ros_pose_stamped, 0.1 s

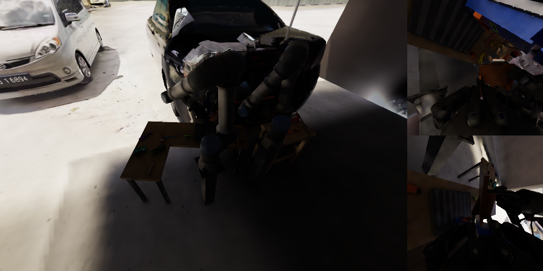R 366 68 731, 11 76 -64, 27 60 76, 31. L 317 132 722, -50 -61 -62, 38 -79 47, 4. Camera -509 482 1448, 66 -24 -71, -35 -94 0
right_pose: {position: {x: 0.3660, y: 0.0676, z: 0.7306}, orientation: {x: -0.147, y: -0.893, z: -0.424, w: 0.010}}
right_gripper: {position: 0.0312}
left_pose: {position: {x: 0.3168, y: 0.1319, z: 0.7224}, orientation: {x: 0.893, y: 0.108, z: -0.314, w: 0.303}}
left_gripper: {position: 0.0045}

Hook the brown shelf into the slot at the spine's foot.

right_pose: {position: {x: 0.3657, y: 0.0675, z: 0.7293}, orientation: {x: -0.152, y: -0.894, z: -0.422, w: 0.013}}
right_gripper: {position: 0.0002}
left_pose: {position: {x: 0.3165, y: 0.1321, z: 0.7224}, orientation: {x: 0.893, y: 0.108, z: -0.314, w: 0.302}}
left_gripper: {position: 0.0000}
